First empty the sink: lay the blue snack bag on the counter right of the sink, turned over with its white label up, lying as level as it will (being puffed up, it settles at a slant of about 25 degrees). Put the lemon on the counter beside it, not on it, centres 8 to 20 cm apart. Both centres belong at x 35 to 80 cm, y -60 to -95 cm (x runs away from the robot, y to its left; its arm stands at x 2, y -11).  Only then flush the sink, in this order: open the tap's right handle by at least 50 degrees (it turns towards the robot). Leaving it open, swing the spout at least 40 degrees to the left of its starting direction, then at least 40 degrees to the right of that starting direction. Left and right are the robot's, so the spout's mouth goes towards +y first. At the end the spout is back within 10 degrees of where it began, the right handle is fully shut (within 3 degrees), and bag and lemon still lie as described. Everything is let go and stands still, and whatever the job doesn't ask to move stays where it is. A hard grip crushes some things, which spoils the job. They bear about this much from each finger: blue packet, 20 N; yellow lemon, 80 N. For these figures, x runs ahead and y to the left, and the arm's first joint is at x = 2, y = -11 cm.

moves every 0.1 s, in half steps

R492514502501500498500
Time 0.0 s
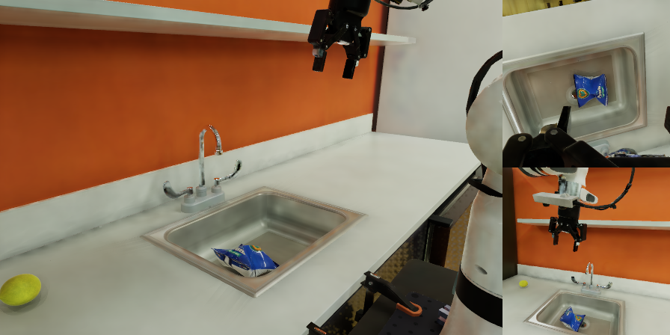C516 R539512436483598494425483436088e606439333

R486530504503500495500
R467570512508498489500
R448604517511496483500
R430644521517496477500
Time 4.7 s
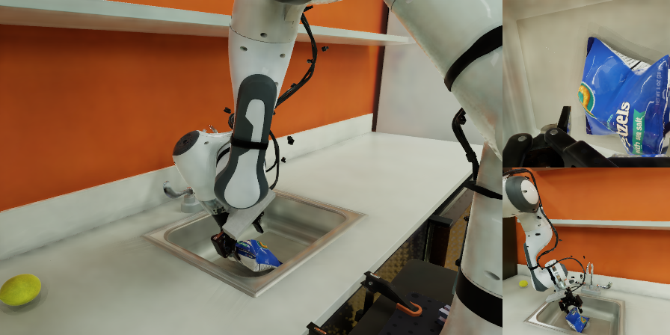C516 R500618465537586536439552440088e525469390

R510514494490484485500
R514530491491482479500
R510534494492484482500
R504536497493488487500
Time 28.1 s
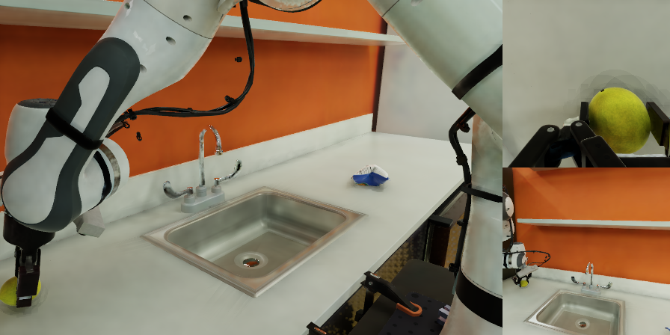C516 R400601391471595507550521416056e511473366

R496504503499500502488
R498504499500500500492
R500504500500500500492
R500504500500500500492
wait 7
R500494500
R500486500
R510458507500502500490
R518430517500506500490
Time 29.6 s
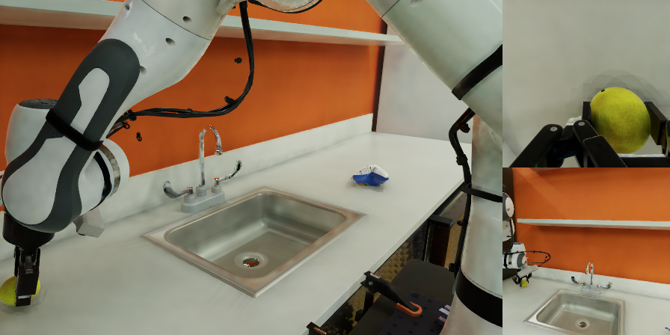C516 R400601392470595507549522416054e512473366

R551404536500514500490
R585382554498520499490
R640392570497528496490
R684410580498532495490
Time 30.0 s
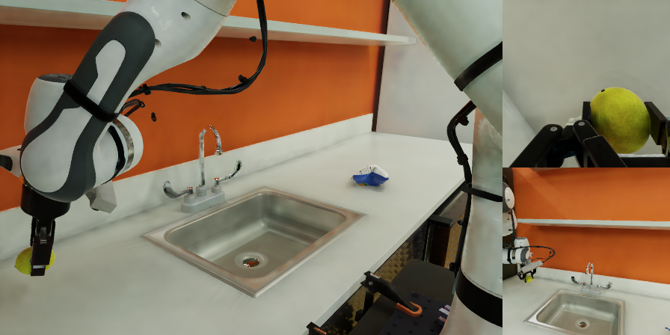C516 R406591402469595511541524412054e517466368

R716436583497536494490
R732454583496538498490
R737464579496538500490
R738468577496538500490
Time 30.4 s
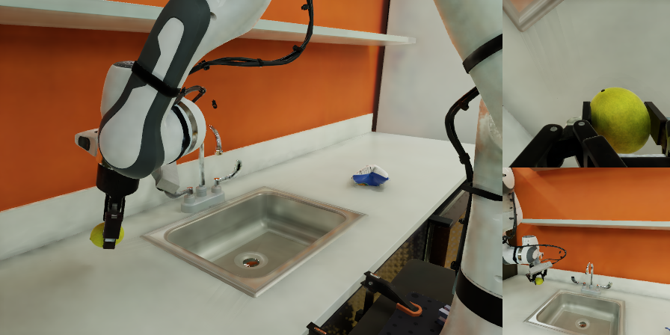C516 R434588420473595516526523406054e529454371

R732466576496538500490
R727464576496538500490
R716464583496536503490
R705466591496534503490
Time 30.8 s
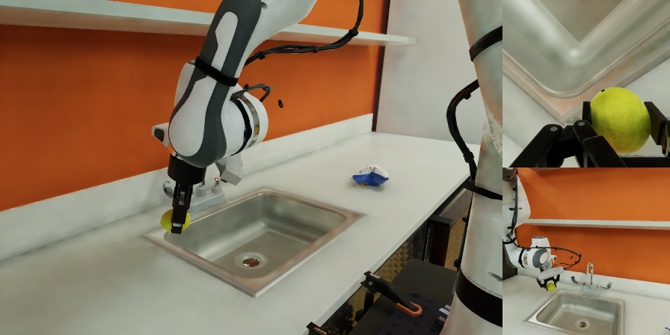C516 R464588437478595521506522403054e541447375

R693468605498532504490
R680470616499532502490
R666470622499532502490
R657472627498532504490
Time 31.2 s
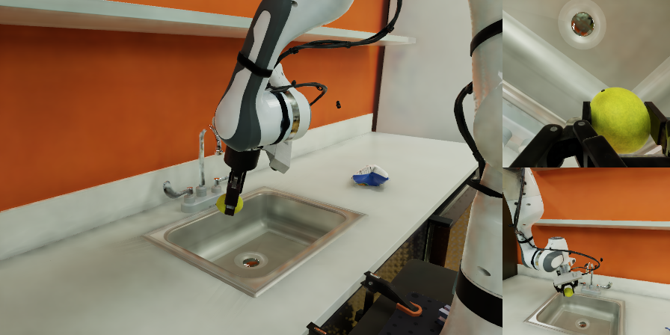C516 R491587458482595525488523403054e550445381

R651474630498530504490
R643476635498530504490
R638482641496530503490
R632488643495530502490
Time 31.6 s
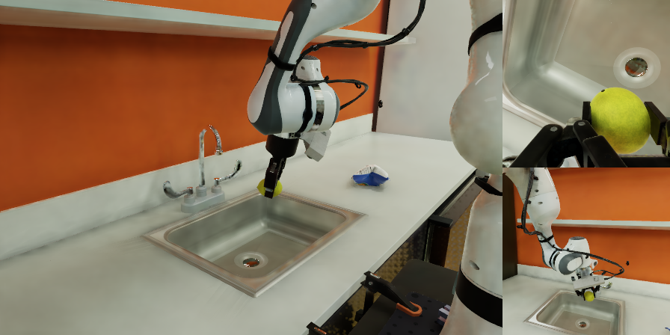C516 R515584481486595529471524407054e557446388

R627492649495530502490
R623494656496530503490
R613494662496530503490
R604496666496530503490
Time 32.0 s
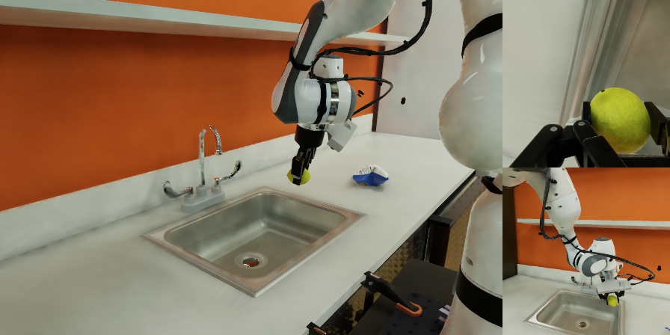C516 R536584505491595531455524414054e561452399

R589496665496528503490
R577496666495528504490
R564500656495528504490
R557506648495526504490
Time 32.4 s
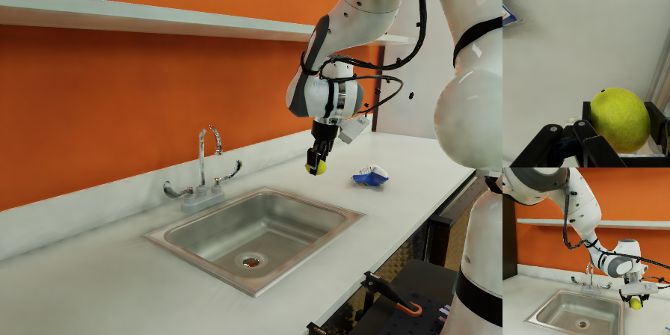C516 R551585528496595531444524421054e563463410

R547526625497522505490
R539544605497518505490
R526562575497512505490
R517570554497508505490
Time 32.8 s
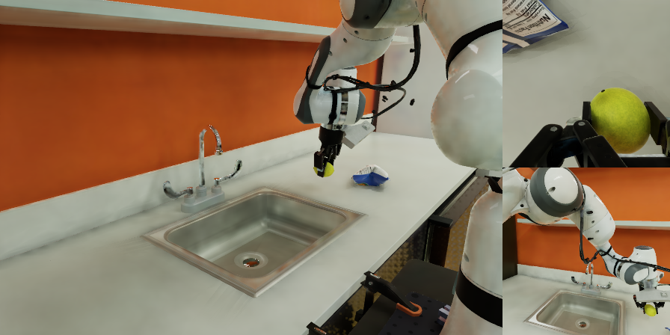C516 R559593542499595531438524425054e564475419

R502558535497504505490
R490540522497502505490
R484514514499502506490
R481496510501502507490
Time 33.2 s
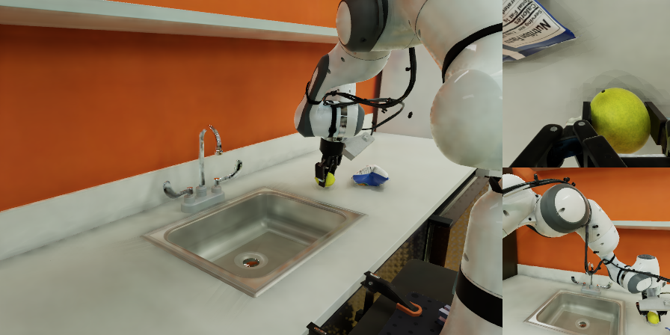C516 R561601545500595531438524425054e564483423

R483496502498502508490
R484496500498502508490
R485496499498502508490
R485494499499502506490
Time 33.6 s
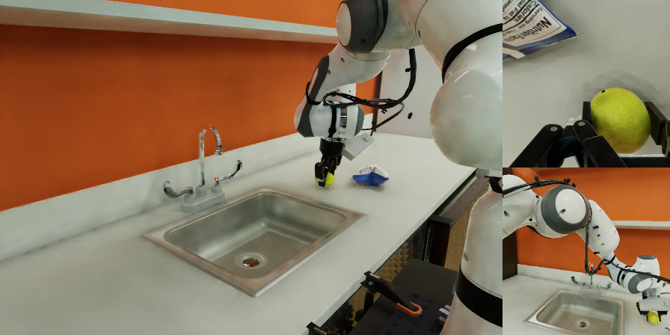C516 R561601546499595531438524425054e564484424

R485494499499502506490
R485494499499502506490
R486494497497502505490
R488496498
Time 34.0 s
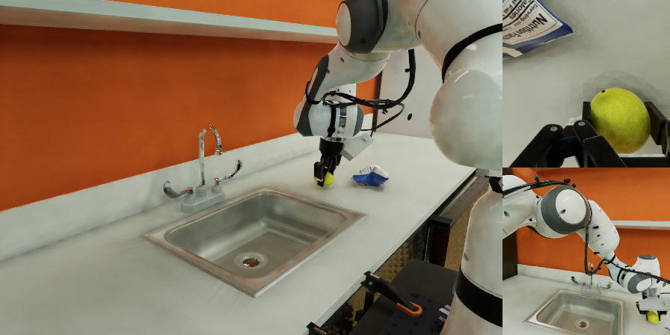C516 R560601546498595531436523426054e564484424

R491496495
R496496495
R500496496
R502496496
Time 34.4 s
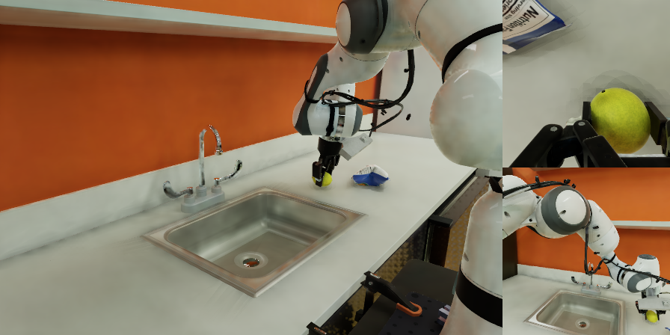C516 R559601546497595530436522426054e564484424

R504496497
R504496497
R504496497
R504496497
R504496497
R504496497
R503496499
R503496499500498500518
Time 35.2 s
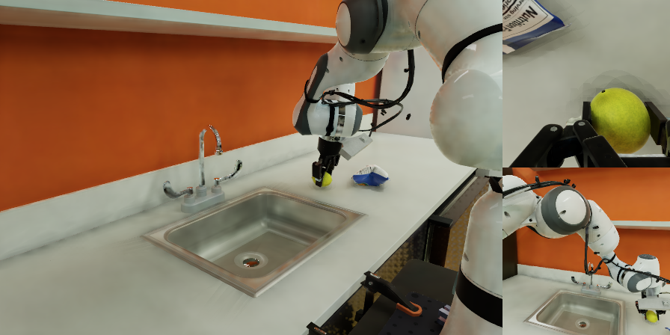C516 R559601546497595530436521426054e564484424

R503496499500498500518
R504490497500500500517
R503484495500500500509
R501462485
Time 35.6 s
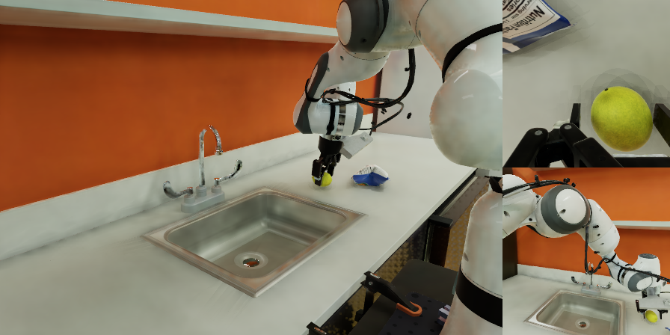C516 R559600546497595531437522426071e564483423

R500444475
R484418458501486498500
R467400442501476494500
R430394427503452490500
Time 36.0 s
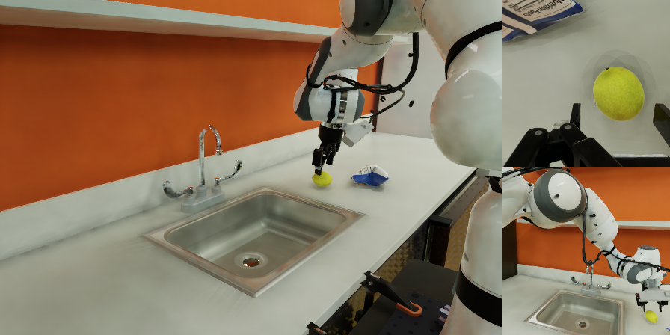C516 R557589545495595532442523422071e565475419

R398394414503434486500
R371404406506418480488
R358412404509408480488
R350428411512404477490
